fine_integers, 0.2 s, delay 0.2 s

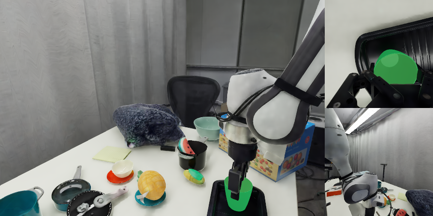R 439 -72 63, -4 0 -100, 3 100 0, 77. Camera 369 444 479, 51 -80 -32, -85 -53 -2
43876,-7239,6286,-527,-30993,25,7661

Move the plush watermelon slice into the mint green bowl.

44040,-7227,7235,-529,-31198,300,8820
